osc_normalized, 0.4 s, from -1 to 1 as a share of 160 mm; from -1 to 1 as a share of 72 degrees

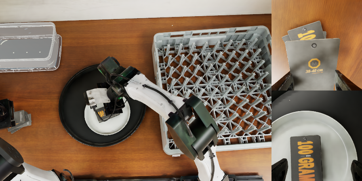R 299 124 83, -9 51 -85, 96 28 7, 78. L 263 482 63, 11 8 -99, 97 20 12, 48. Camera 23 -7 900, 37 1 -93, -3 -100 -2

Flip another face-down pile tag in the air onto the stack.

[0.122, 0.116, 0.153, 0.193, 0.180, -0.260, -0.68, 0.143, -0.240, 0.295, 0.014, -0.239, -0.015, 0.01]
